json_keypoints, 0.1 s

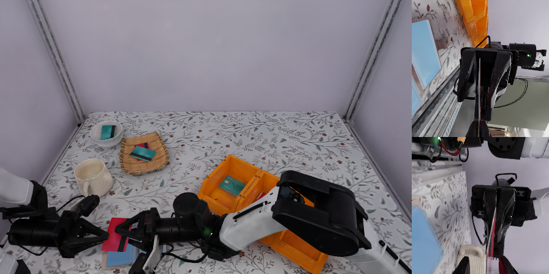R 150 212 98, -2 99 -10, 1 10 99, 28. L 135 253 107, 2 -99 -12, 3 -12 99, 1. Camera -165 -3 668, 76 3 -65, 3 -100 -2
{"right": {"points": [152.5, 92.8, 110.3, 149.9, 209.7, 74.4, 150.2, 214.6, 122.0]}, "left": {"points": [133.2, 372.2, 120.4, 135.6, 251.9, 116.7, 135.1, 254.2, 96.4]}}

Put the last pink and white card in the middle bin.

{"right": {"points": [153.5, 92.8, 113.5, 150.2, 210.0, 80.1, 150.3, 214.3, 123.0]}, "left": {"points": [133.1, 372.2, 120.3, 135.4, 251.8, 116.4, 134.9, 254.1, 96.5]}}
